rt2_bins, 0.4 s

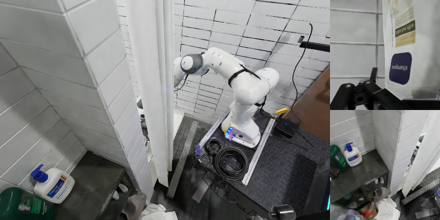R 448 382 -158, -38 84 -38, -91 -41 0, 79. Camera -18 690 838, 40 -50 -76, -78 -62 0

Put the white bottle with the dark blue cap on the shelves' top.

0 129 125 129 128 129 128 198
